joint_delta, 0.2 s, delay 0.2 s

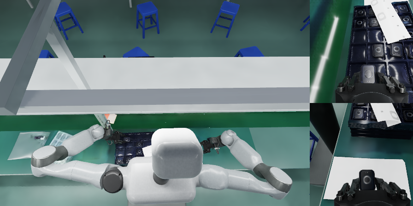R joints 42 -11 -106 111 14 6 -59, 234 -317 97, -5 49 -87, 99 12 1, 39. L joints 126 13 -57 -110 -34 -1 34, 325 232 131, 9 -60 -80, -100 -3 -8, 39. Camera -95 41 1456, 49 -3 -87, -3 -100 1

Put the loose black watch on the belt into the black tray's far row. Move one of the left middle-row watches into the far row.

R517666491588615335607493 L562590465544450487447489
